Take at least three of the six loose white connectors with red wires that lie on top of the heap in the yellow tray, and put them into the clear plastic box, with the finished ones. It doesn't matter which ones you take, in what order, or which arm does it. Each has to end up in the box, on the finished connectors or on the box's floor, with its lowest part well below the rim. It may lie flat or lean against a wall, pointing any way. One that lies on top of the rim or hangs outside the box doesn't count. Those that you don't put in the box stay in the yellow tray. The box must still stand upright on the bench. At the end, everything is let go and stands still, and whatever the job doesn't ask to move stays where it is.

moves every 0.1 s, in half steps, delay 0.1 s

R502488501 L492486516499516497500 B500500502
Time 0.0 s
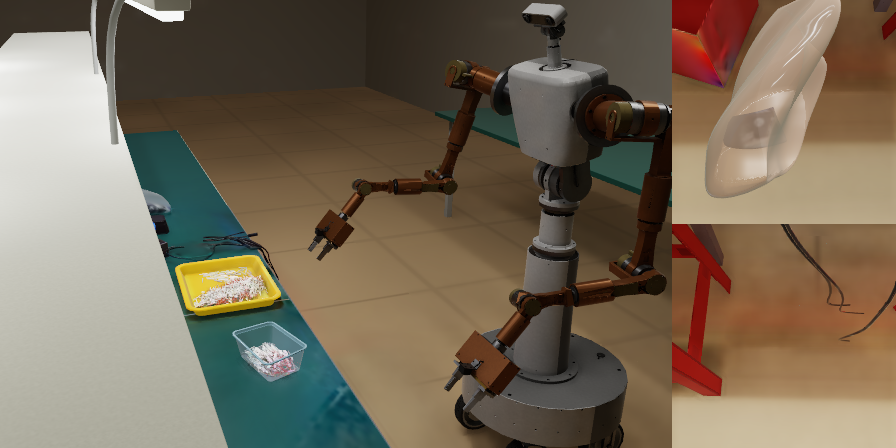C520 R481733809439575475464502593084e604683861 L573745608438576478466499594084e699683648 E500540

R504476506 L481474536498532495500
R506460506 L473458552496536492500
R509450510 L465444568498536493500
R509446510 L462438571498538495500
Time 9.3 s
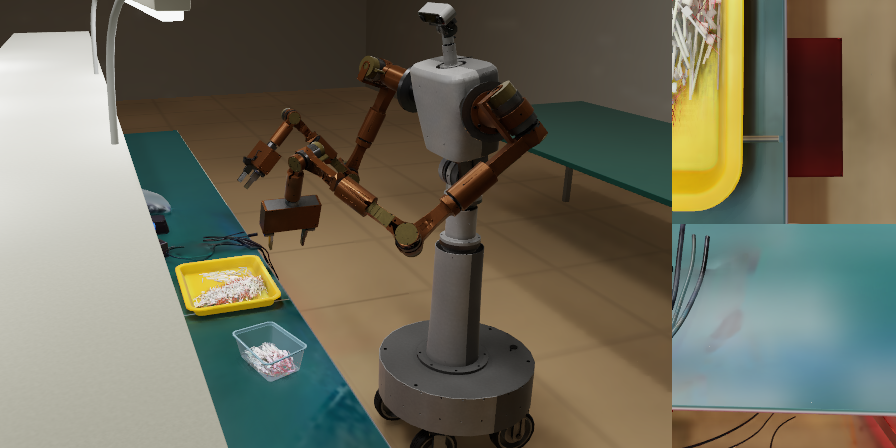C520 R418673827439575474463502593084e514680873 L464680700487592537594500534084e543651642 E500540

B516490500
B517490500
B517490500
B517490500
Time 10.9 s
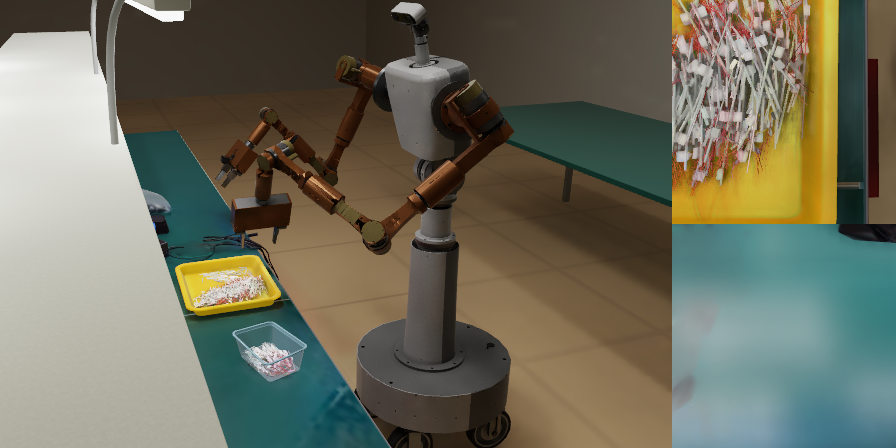C520 R398673831439575474463502593084e494680877 L444680704487592537594500534084e523651646 E500540

B516489500
B517489500
B517490500
B517490500
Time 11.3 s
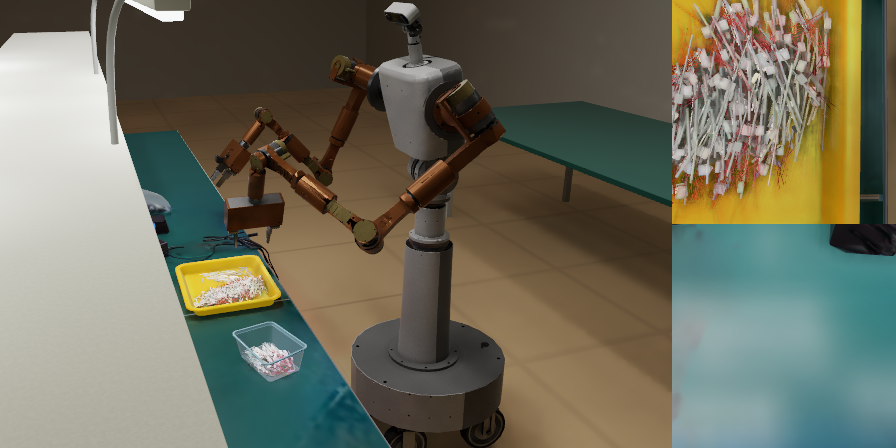C520 R394673832439575474463502593084e489680878 L439680705487592537594500534084e518651647 E500540

B517490500
B517490500
B516490500
B516490500
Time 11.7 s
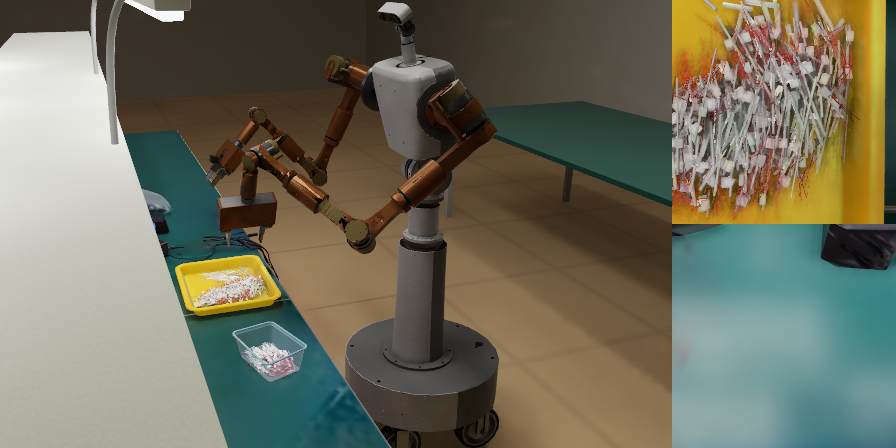C520 R388673833439575474463502593084e484680879 L434680706487592537594500534084e513651648 E500540

B516490500
B517490500
B517489500
B517489500
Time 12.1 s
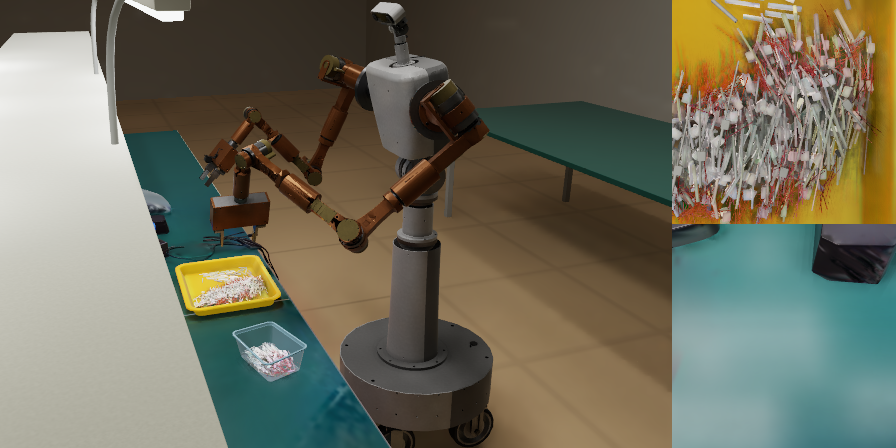C520 R384673834439575474463502593084e479680880 L429680707487592537594500534084e508651649 E500540

B512492500
B508495500
hold
hold
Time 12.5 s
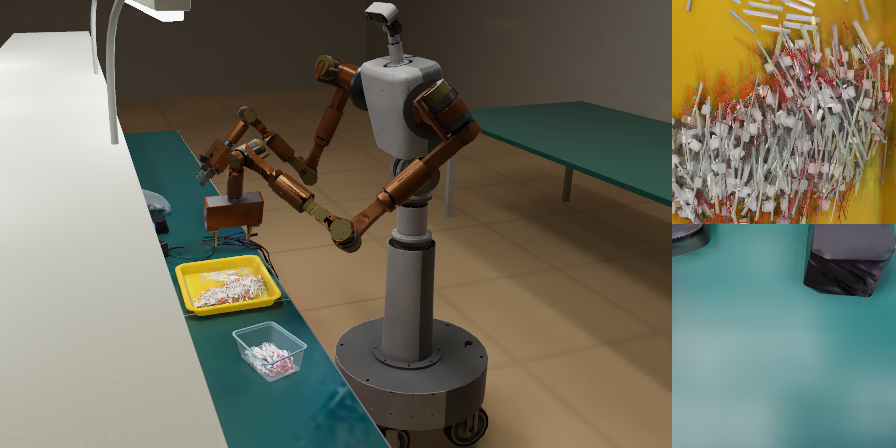C520 R380673835439575474463502593084e476680881 L426680708487592537594500534084e504651650 E500540

hold
hold
L506510496494504498460
L512520491488508498460
L512522491486510497460
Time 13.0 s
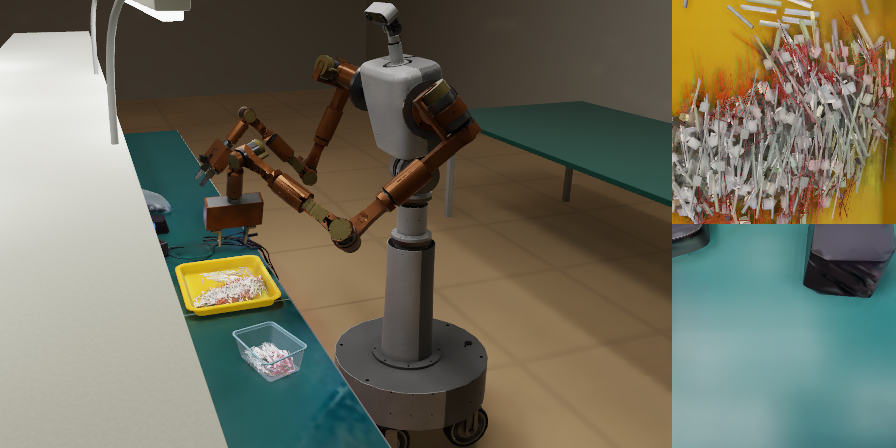C520 R380673835439575474463502593084e475680881 L426681707488593535595500532056e504651650 E500540

L510522491486510497471
L510522491486508497486
L512524491486508497495
L512524491486510497500
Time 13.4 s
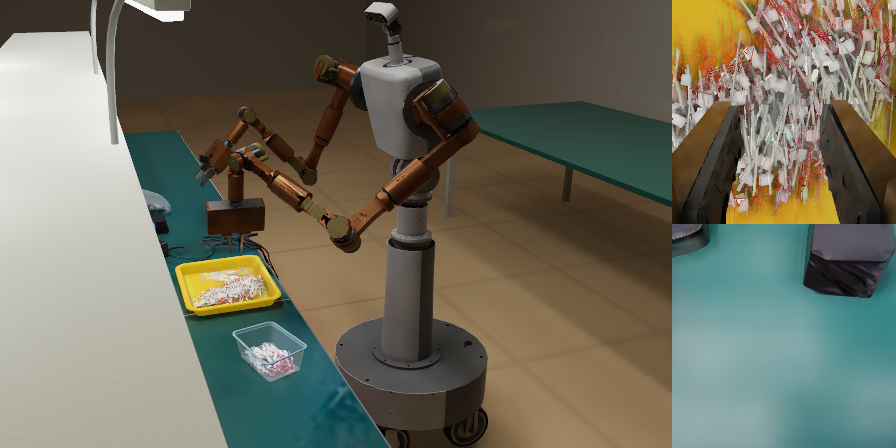C520 R380673835439575474463502593084e475680881 L429686705492596526597501526020e503650650 E500540

L510524491488510498500
L509524493488508498500
L508524494489508496500
L506520496489508496500
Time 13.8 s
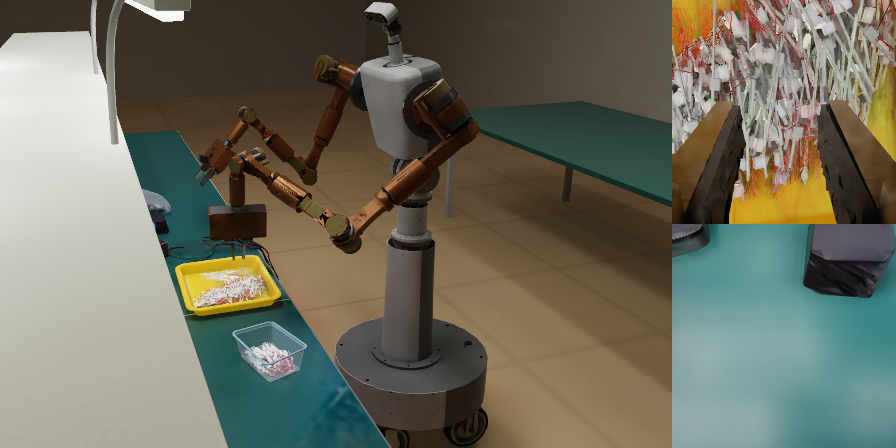C520 R380673835439575474463502593084e475680881 L431692703496598517598501519019e502649651 E500540

L506518494488506498500
L506516496490506499500
L503516497492506499500
L503516497494506500500
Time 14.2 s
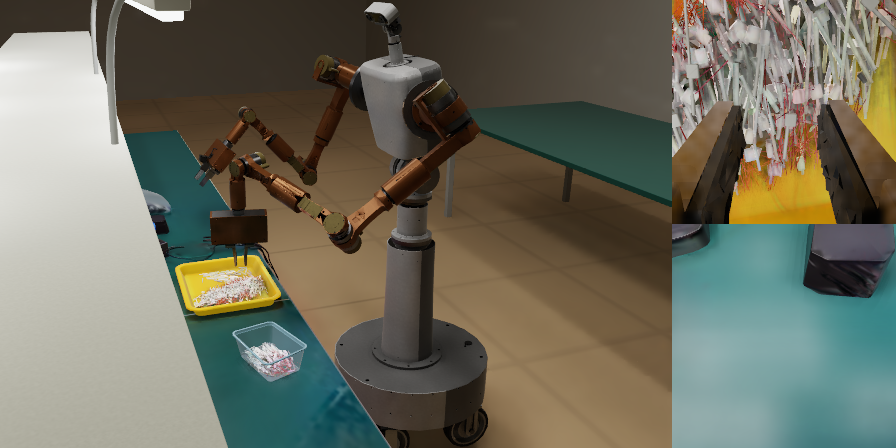C520 R380673835439575474463502593084e475680881 L432696702498600509599501514019e501649653 E500540

L503514499494504498500
L503512499494504498500
L503510499494504498500
L501510498494502498500
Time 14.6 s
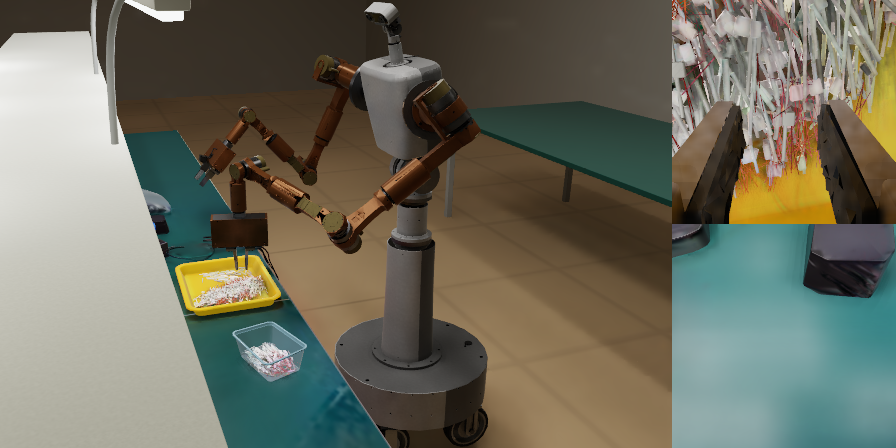C520 R380673835439575474463502593084e475680881 L433698702500600505599500510019e501649654 E500540

L501510498496504501500
L503508499496504501500
L503506499
L501506498496502499500
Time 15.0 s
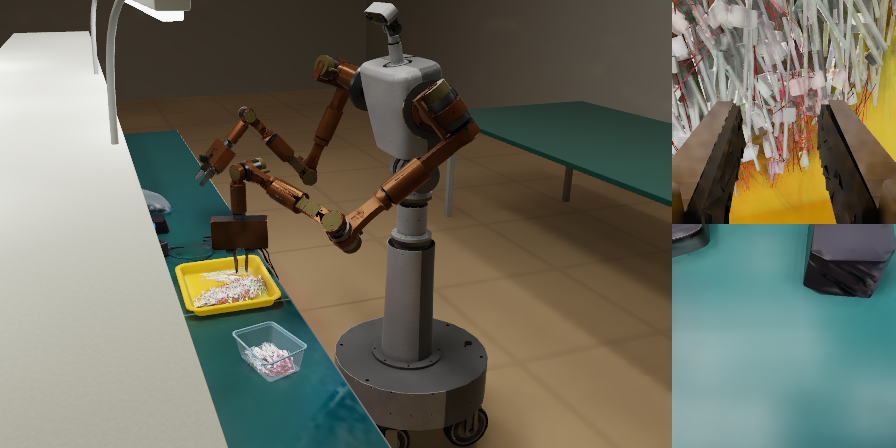C520 R380673835439575474463502593084e475680881 L433700701500600501600500508019e500649655 E500540

L500506500
L502506501
L500506500
L500506500
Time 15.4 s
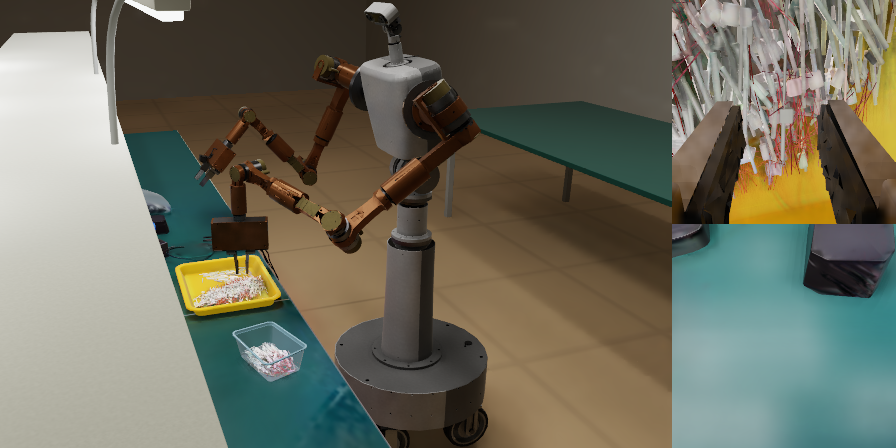C520 R380673835439575474463502593084e475680881 L433701701500600500600500507019e500649655 E500540

L500508500
L500508500
L500506500
L502508501
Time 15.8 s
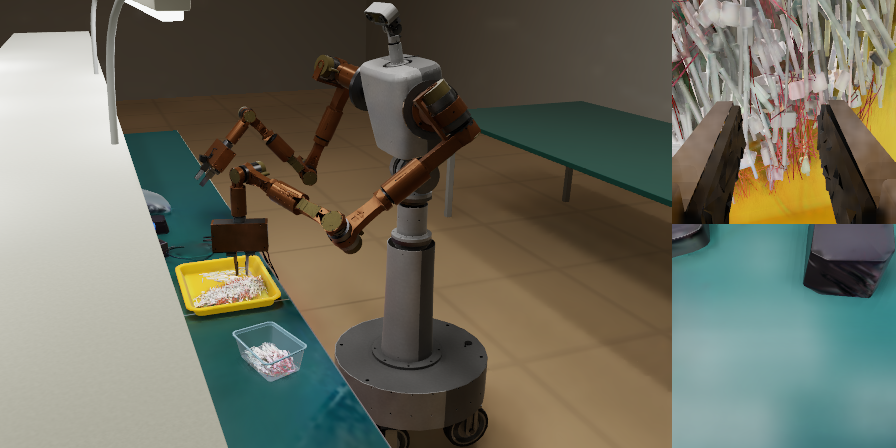C520 R380673835439575474463502593084e475680881 L433702701500600500600500507019e501649655 E500540

L502506501
hold
hold
hold
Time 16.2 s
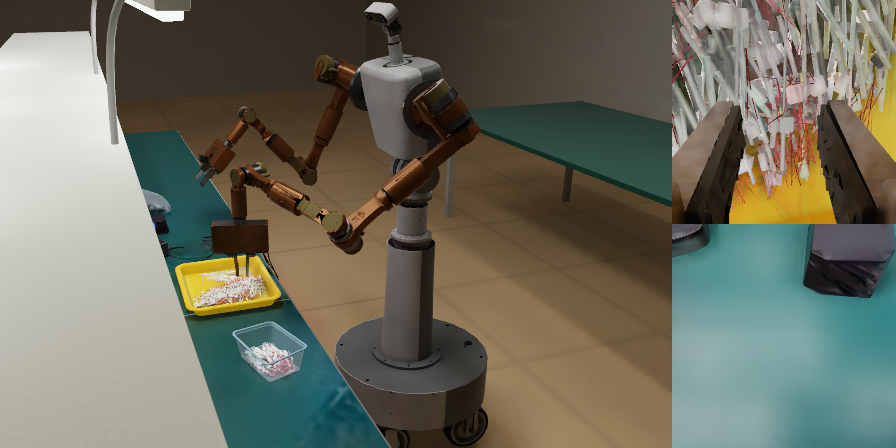C520 R380673835439575474463502593084e475680881 L433703701500600500600500507019e501650655 E500540

hold
L501502498
L501506496
L501506496
L501506496
L501506496500502500500
L501508496
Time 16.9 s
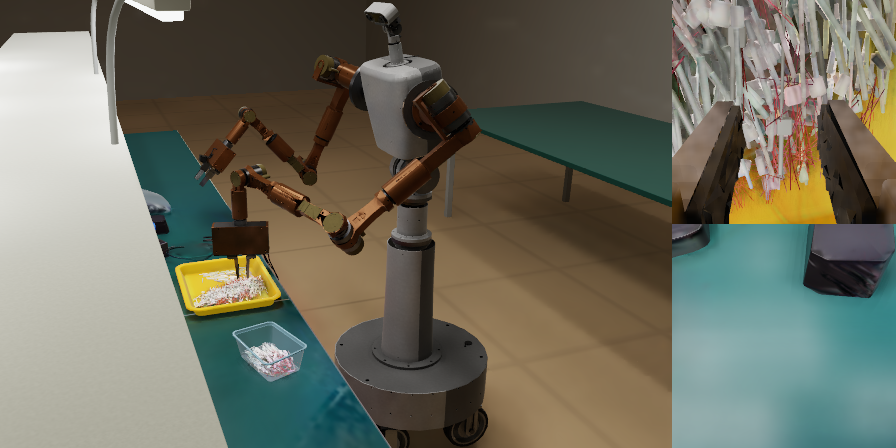C520 R380673835439575474463502593084e475680881 L433705701500600500600500507019e502650655 E500540

L501508498
L501506498
L501506496
L501506496
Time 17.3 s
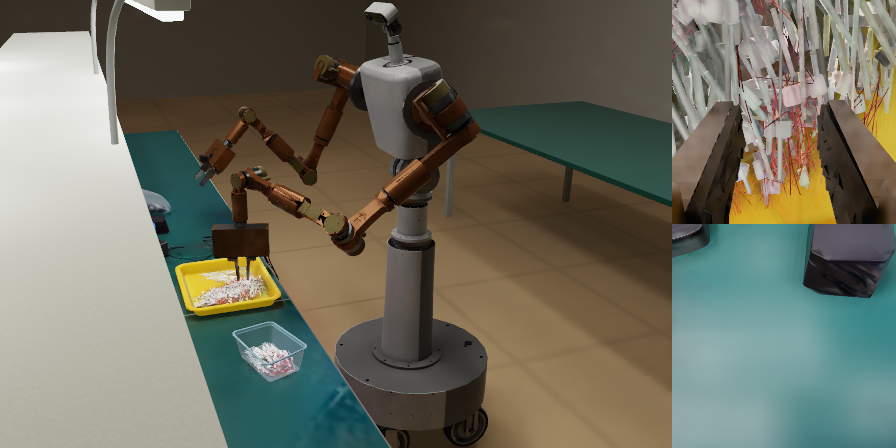C520 R380673835439575474463502593084e475680881 L434706700500600500600500506019e502651655 E500540

L501506496
L501508496500502500500
L501508496
L501506498
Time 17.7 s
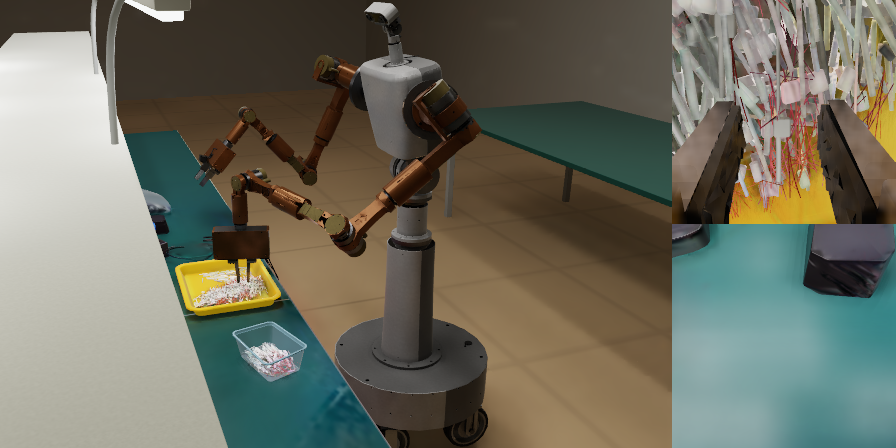C520 R380673835439575474463502593084e475680881 L434707699500600500600500505019e503651654 E500540

L501506498
L501506496
L501506496
L499506496
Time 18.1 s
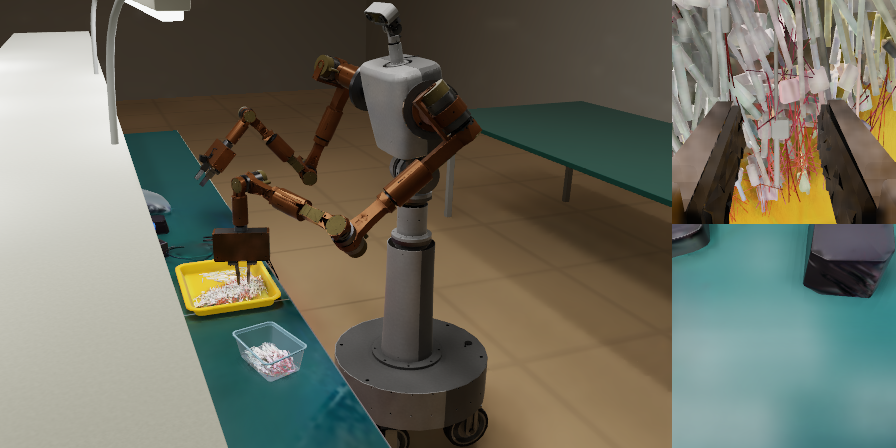C520 R380673835439575474463502593084e475680881 L434709699500600500600500505019e503652654 E500540

L499506496
L501506498
L501506498
L499506496
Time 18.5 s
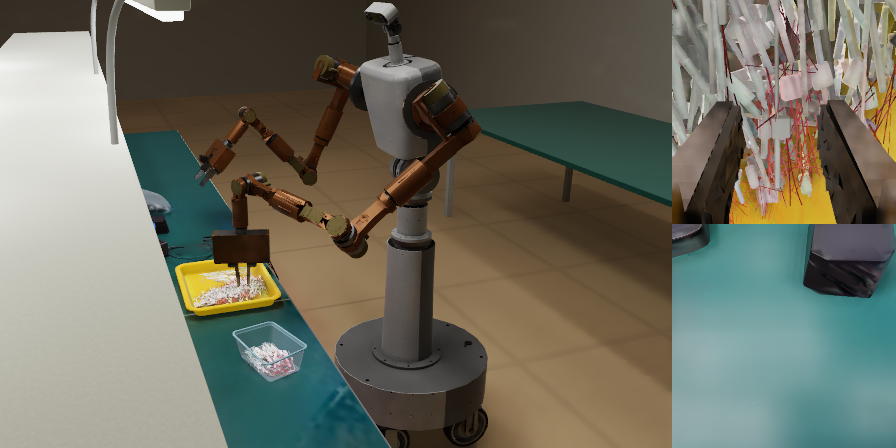C520 R380673835439575474463502593084e475680881 L434710698500600500600500505019e504652654 E500540

L501506496
L501506498
L499506497
L499506496
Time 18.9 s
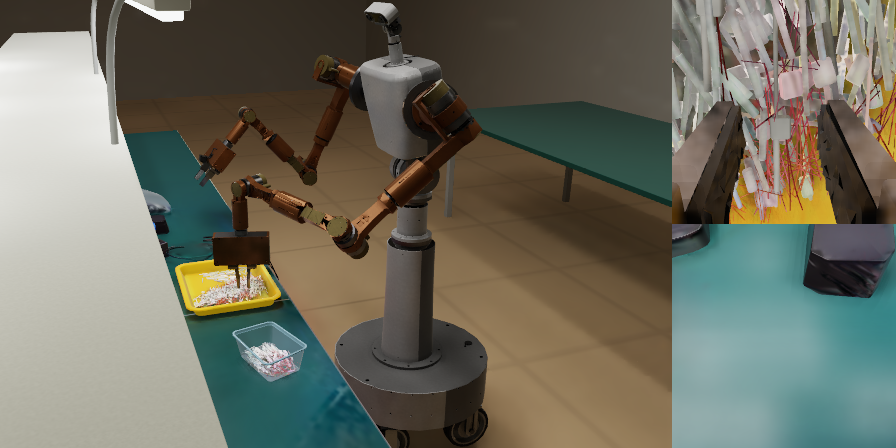C520 R380673835439575474463502593084e475680881 L434711698500600500600500505019e504652654 E500540

L501504498
L501506498
L501506496
L501506496
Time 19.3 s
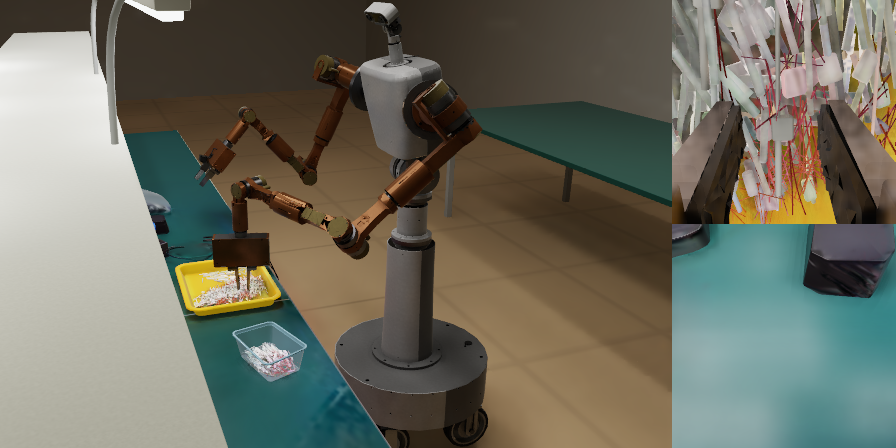C520 R380673835439575474463502593084e475680881 L434712697500600500600500505019e504652653 E500540

L499504497
L499506497
L501506496
L501506496
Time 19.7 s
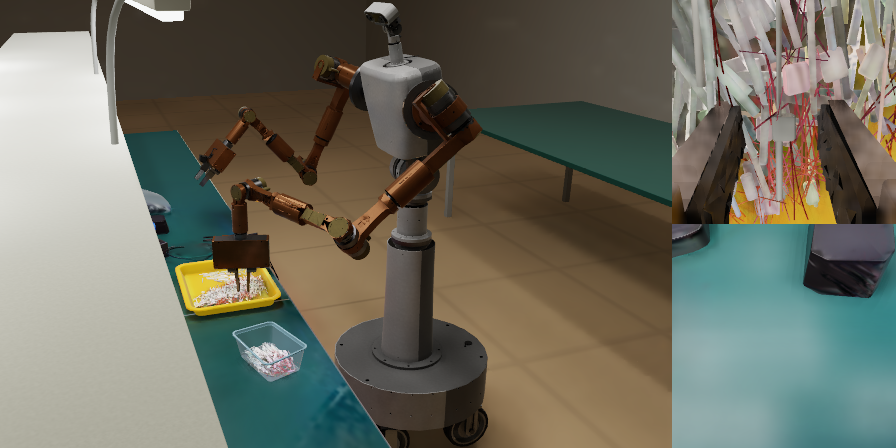C520 R380673835439575474463502593084e475680881 L434713697500600500600500505019e505653653 E500540

L500500500
L500500500
hold
L501500498
L502498501
hold
L500500500500500500487
L501500498500500500487
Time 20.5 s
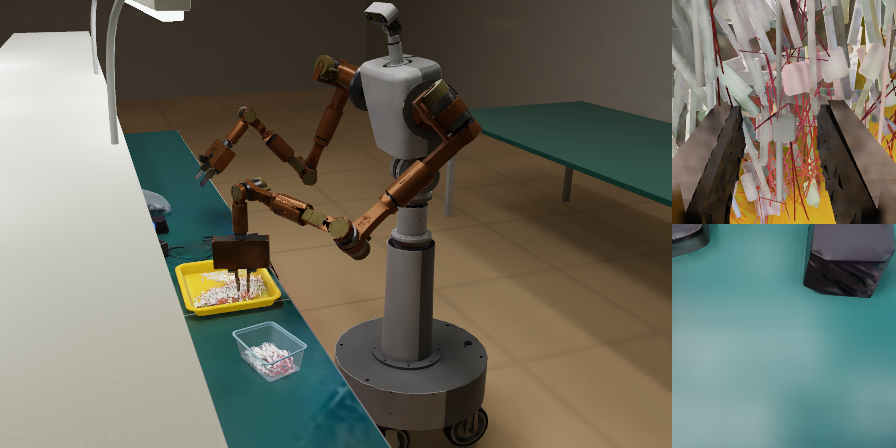C520 R380673835439575474463502593084e475680881 L434713697500600500600500505013e505653653 E500540

hold
hold
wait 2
L500488500
L500476500
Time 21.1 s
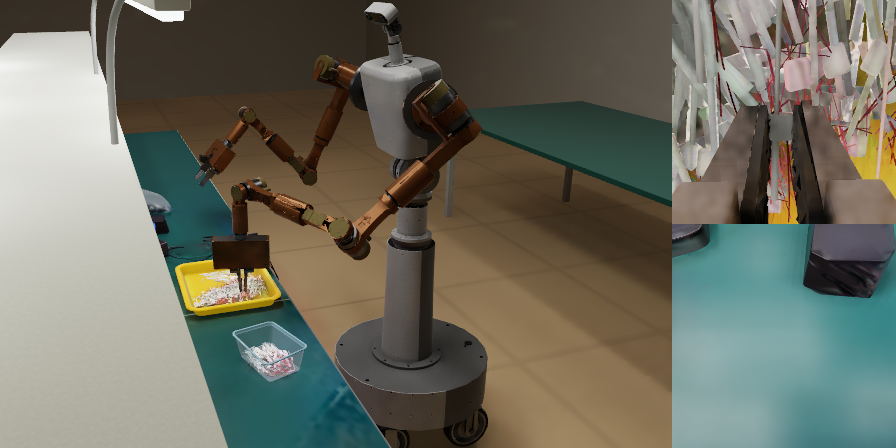C520 R380673835439575474463502593084e475680881 L434713696500600500600500505005e505653653 E500540

L501450496500496500500
L501428490500492500500
L507412473500484500500
L515402459500476500500
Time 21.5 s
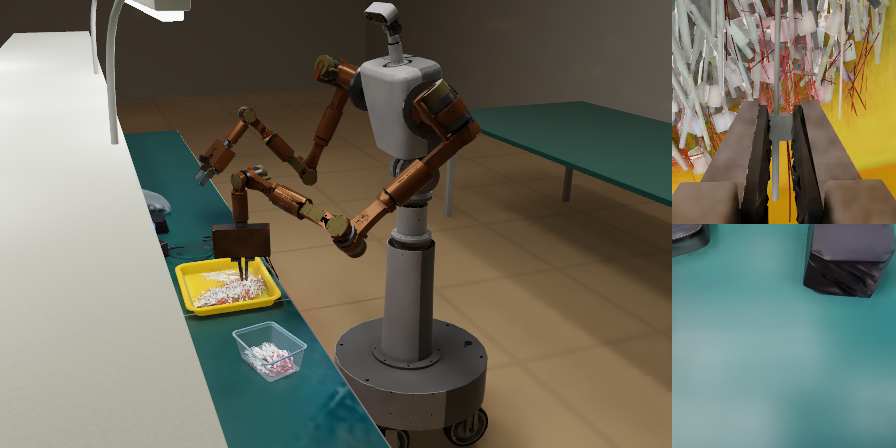C520 R380673835439575474464502593084e475680881 L435701694501600499599499510005e504650651 E500540

L520410439499476502500
L524420426499476502500
L529428417500474500500
L530434415500476500500
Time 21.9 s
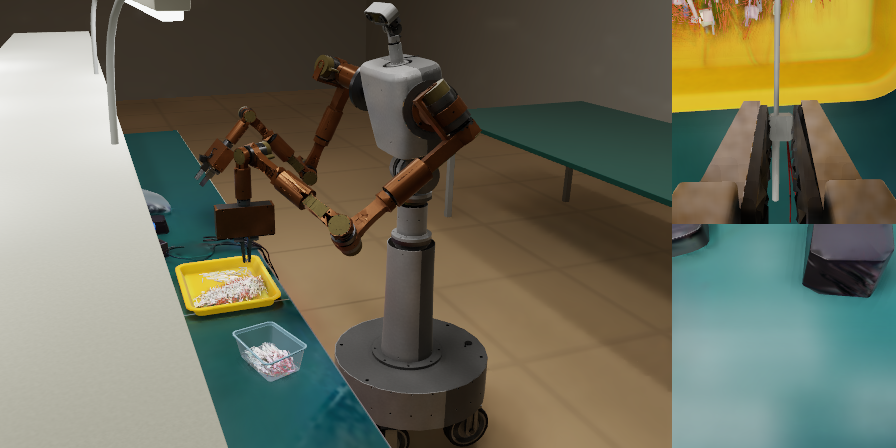C520 R380673835439575474464502593084e475680881 L440682681501600499596500529005e504647643 E500540

L517464451500486500500
L503492486
hold
hold
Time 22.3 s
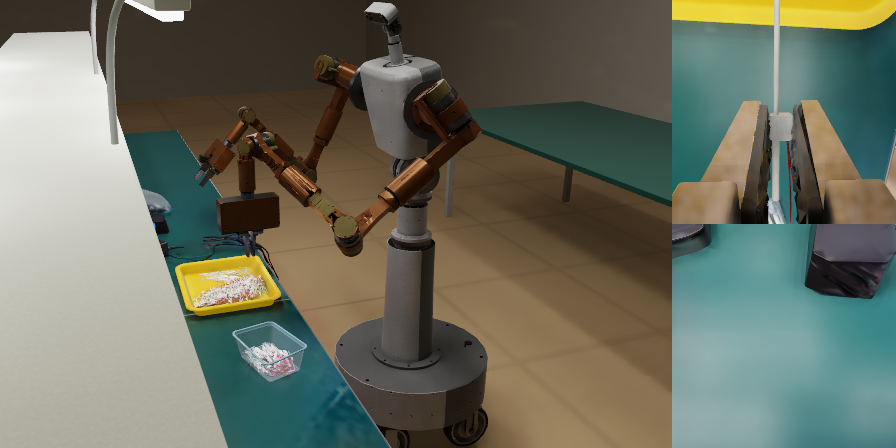C520 R379673834439575474463502593084e475680881 L443675671500600499593500538005e507646637 E500540

hold
L504512476502496501500e517508489
L517540411506484500500e556528463
L539570331507472498500e602542434
L569586274503462499500e632542419
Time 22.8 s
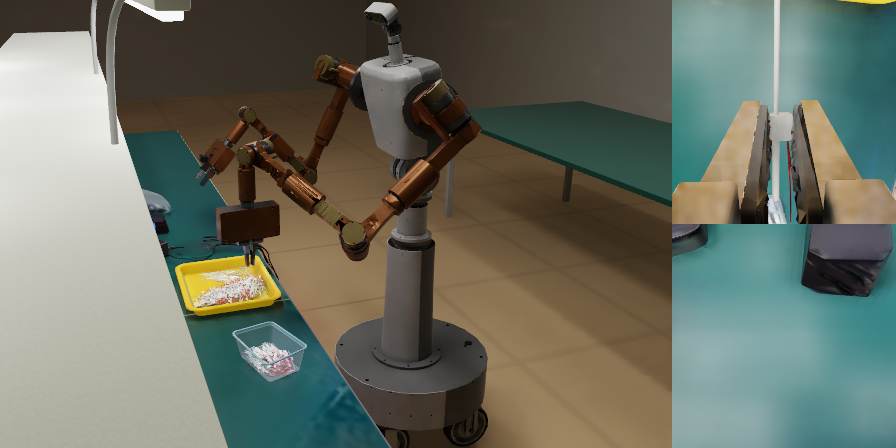C520 R380673835439575475464502593084e475680881 L445681659500600503590499544005e514649632 E500540

L598582259496460499500e644534421
L607564285492468497500e628518437
L577534360494480498500e584506462
L535514444499492497500e533500486
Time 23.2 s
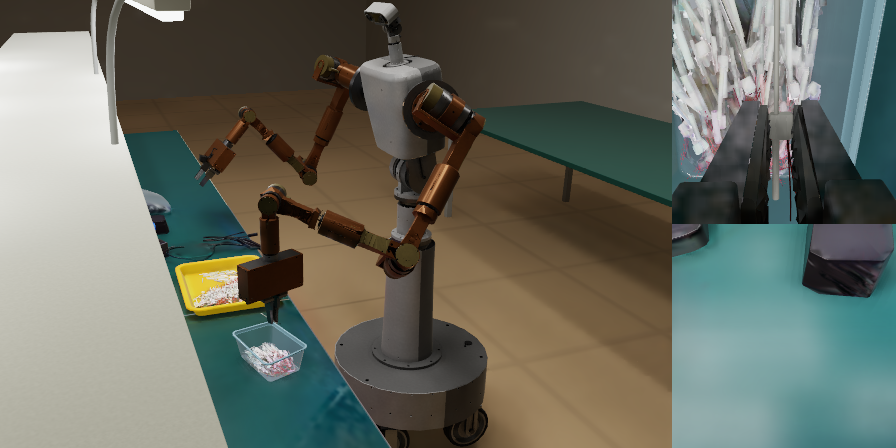C520 R379673834439575474463502593084e475680881 L464695613501600500576500565005e540655618 E500540

L508504490
L499500502
hold
hold
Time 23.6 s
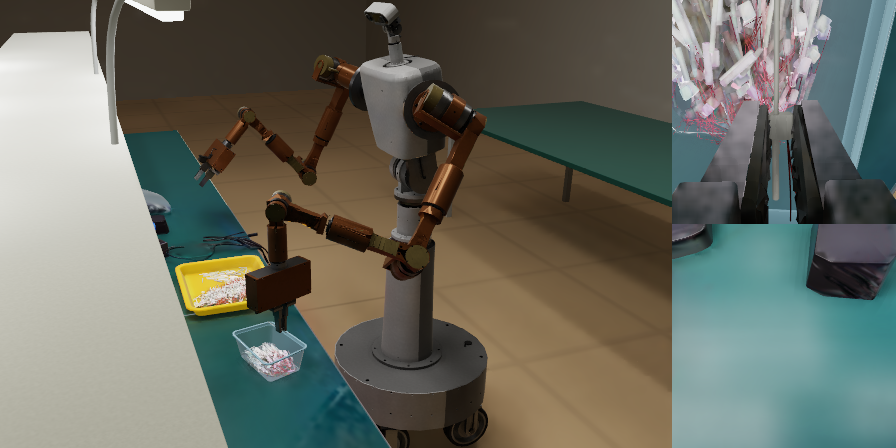C520 R379673834439575474463502593084e475680880 L467697608501600500574499567005e544655616 E500540

hold
L494510500
L489522500
L489526502
L489526502
L489526502
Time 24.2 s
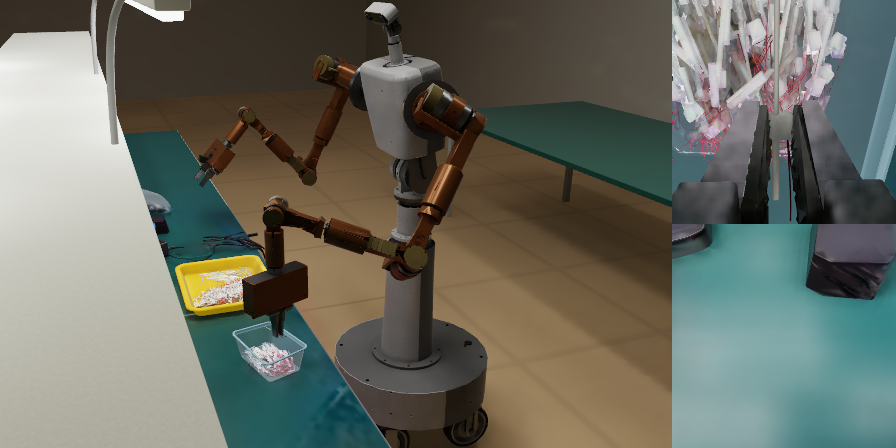C520 R379673834439575474463502593084e475680880 L465701609501600500574499567005e544656617 E500540

L491522501497500501500
L496522501
L499526502
L500528500
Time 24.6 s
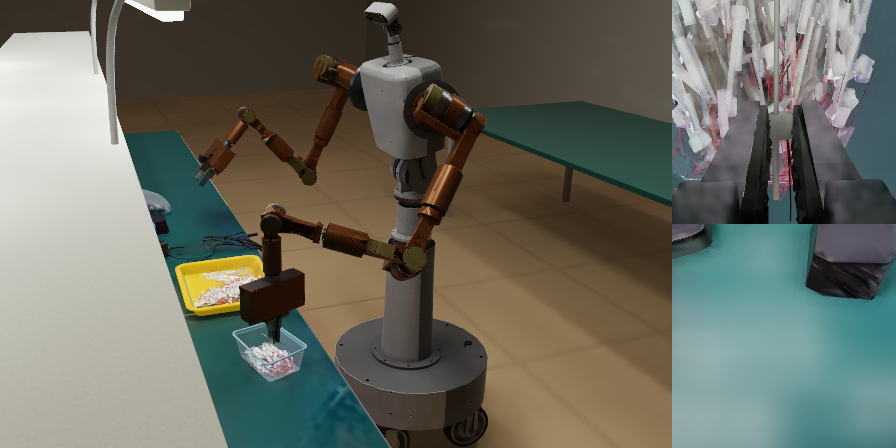C520 R379673834439575474463502593084e475680880 L463705609500600499574501567005e543657619 E500540

L500528500
L499518502
L499514502
L500516500
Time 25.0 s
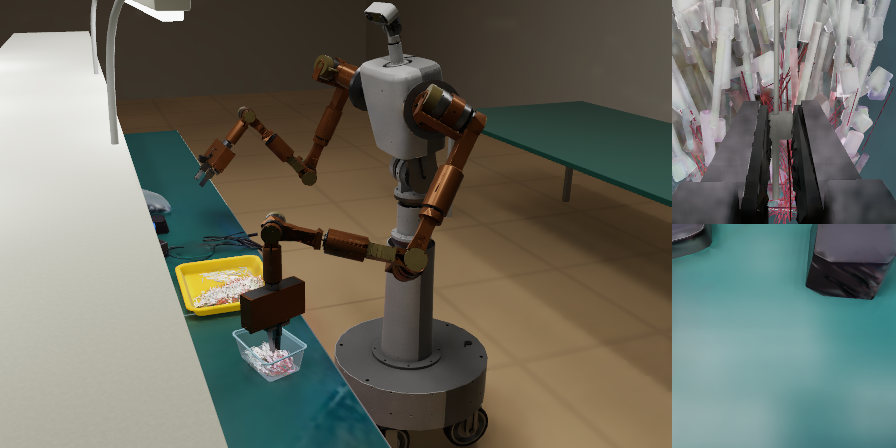C520 R379673834439575474463502593084e475680880 L463710609500600499574501567005e544658620 E500540

L502508501501500498514
L499502502501500498514
hold
hold
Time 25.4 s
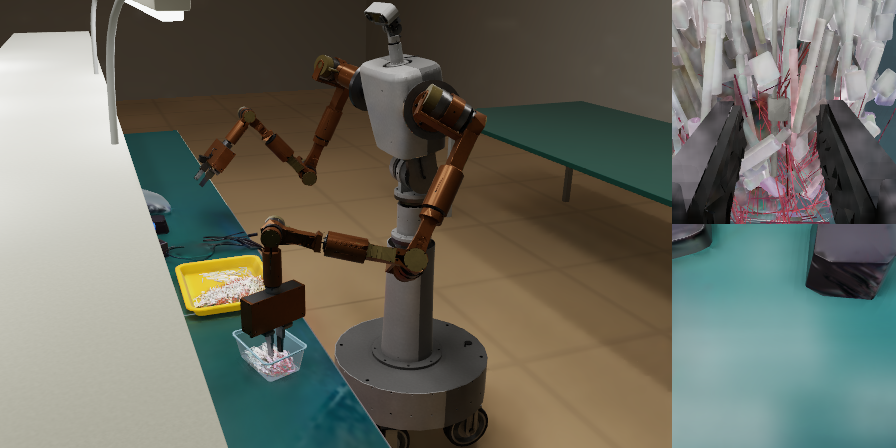C520 R379673834439575474463502593084e475680880 L464712609501600499574500567019e544658620 E500540

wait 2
L500480500
L500460500
L498430506500498500500
L497404509499494502500
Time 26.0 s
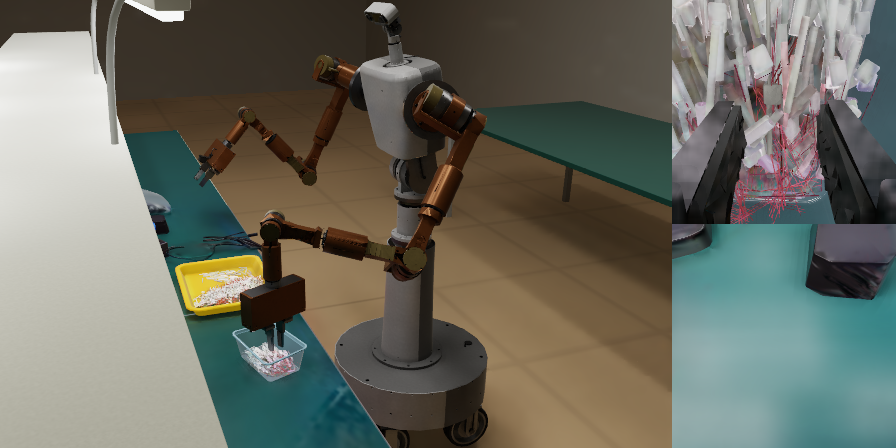C520 R379673834439575474463502593084e475680880 L464706609502600499574499567019e543657619 E500540

L490396528499488502500
L488400547500484500500
L483410564500482500500
L479420577499482502500
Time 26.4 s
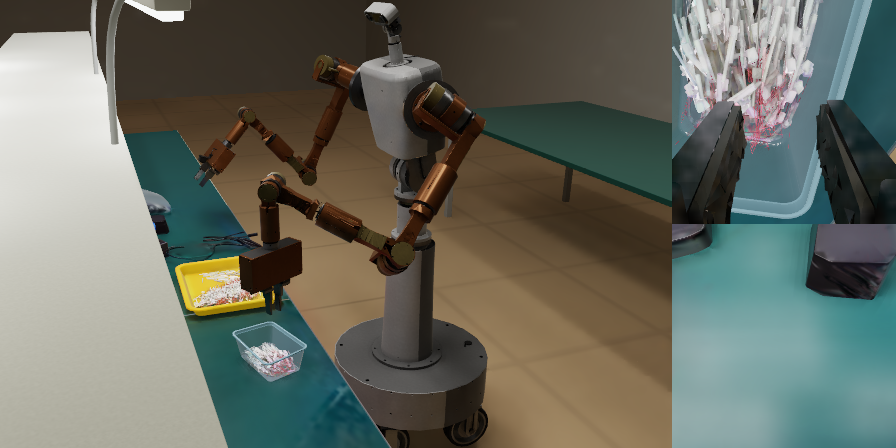C520 R379673834439575474463502593084e475680880 L462685616501600499566500575019e534654620 E500540

L478430586501490503500
L478436590502496501500
L485464552
L495490515
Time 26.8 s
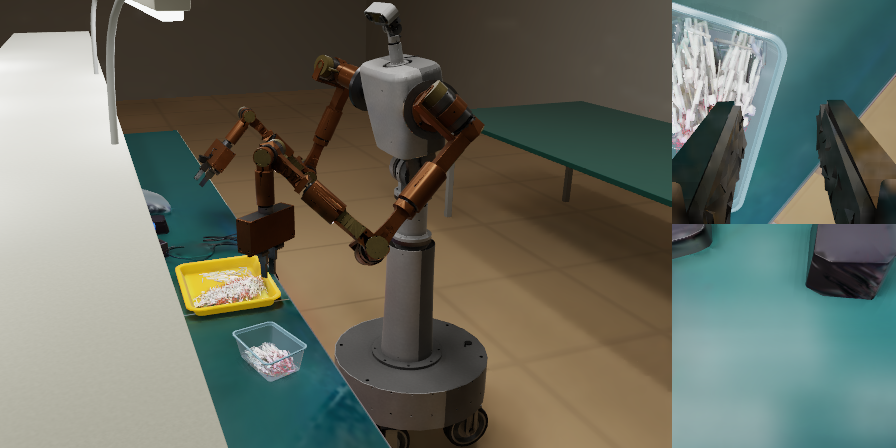C520 R379673834439575474463502593084e475680880 L458671634500600499561500579019e522653628 E500540

hold
hold
hold
L492504510e497498503
L476514538e488498511
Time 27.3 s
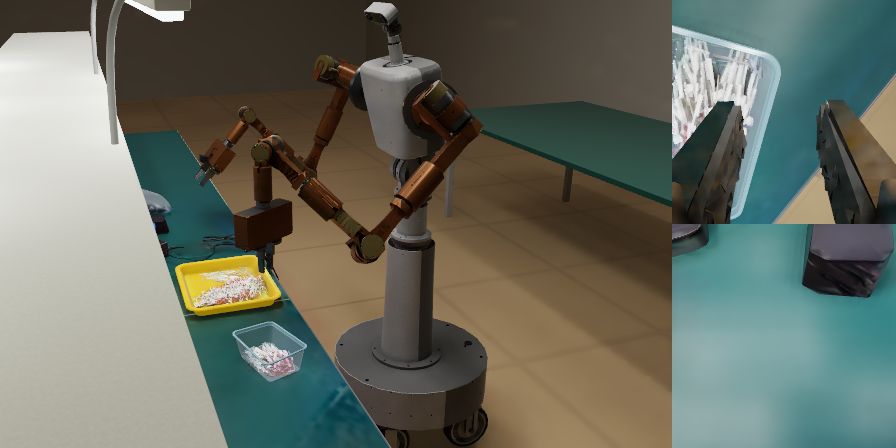C520 R380673835439575474464502593084e475680881 L457670635500600499561500579019e519652629 E500540

L458526576e478496520
L445540612499498502500e468494529
L442552639e463492538
L448562658501498503500e458490545
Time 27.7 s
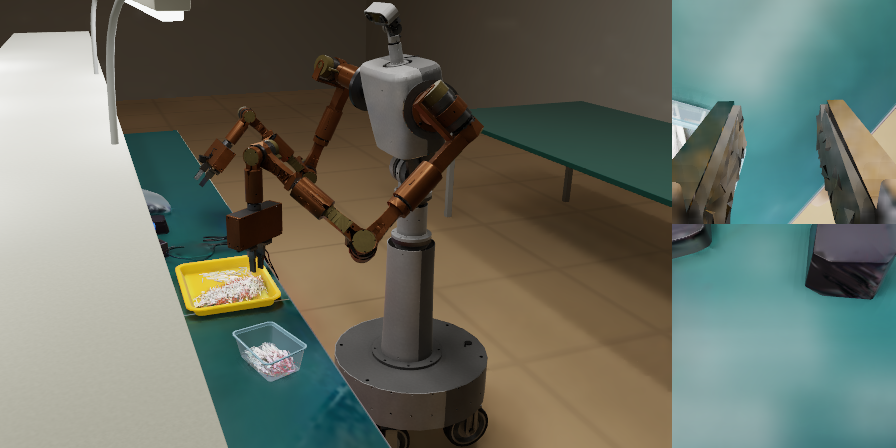C520 R379673834439575474463502593084e475680880 L448677654500600499559501580019e515651634 E500540

L461570667502494501500e457490548
L477572666501494498500e456488552
L490572658501494498500e458486553
L500568636500492500500e464488547
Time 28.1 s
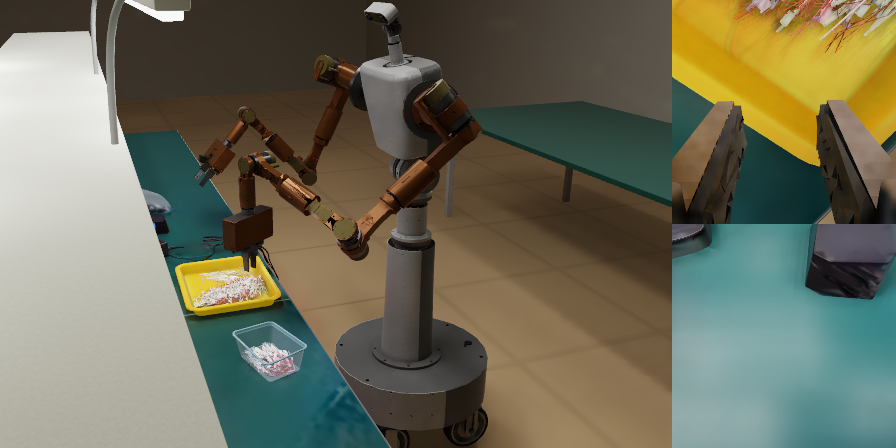C520 R379673834439575474463502593084e475680880 L441693689500600500556500583019e506649644 E500540

L508560609498494499500e473490541
L512548579499496497500e478492532
L507526545e487494519
L503508516e495498507
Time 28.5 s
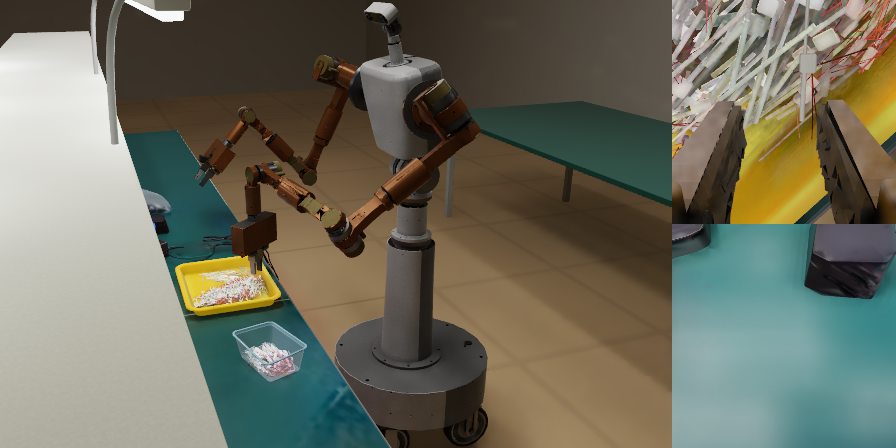C520 R379673834439575474463502593084e475680881 L442705710501600500552500585019e500647652 E500540

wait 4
L499504502
L499506502
L499508502
L499508502
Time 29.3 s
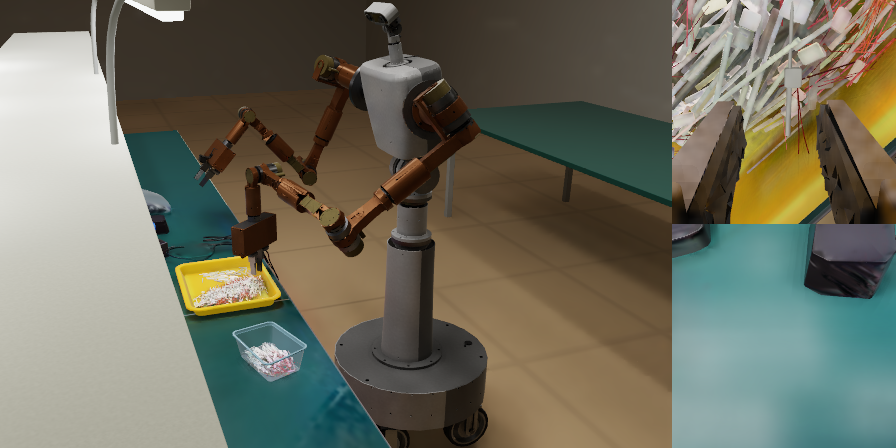C520 R379673834439575474463502593084e475680881 L442706711501600500552500586019e500647653 E500540

L499506502
L499506502
L499508502
L499508502
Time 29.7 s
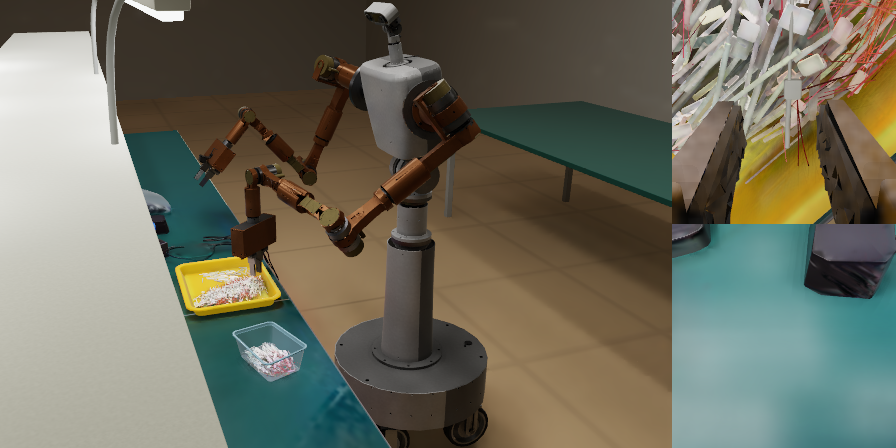C520 R379673834439575474463502593084e475680881 L442707712501600500551500586019e500647653 E500540

L499506502
L499506502
L499506502
L499506502
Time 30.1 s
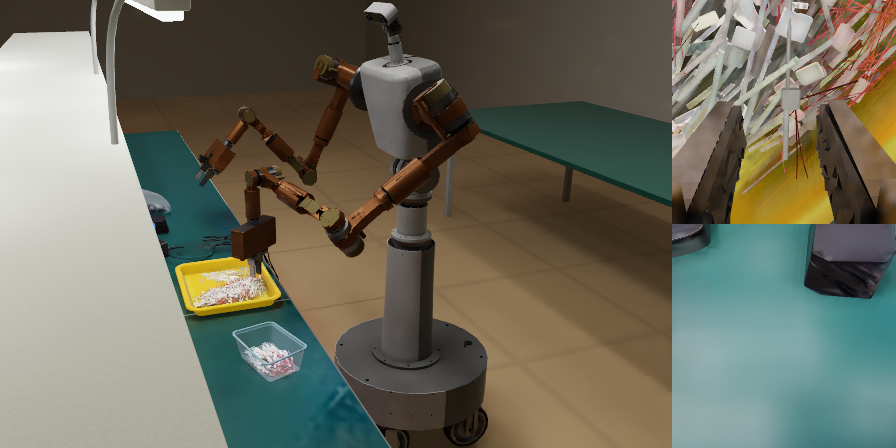C520 R379673834439575474463502593084e475680881 L441708712501600500551500586019e500648654 E500540

L500508500
L500508500
L502508501
L502508501
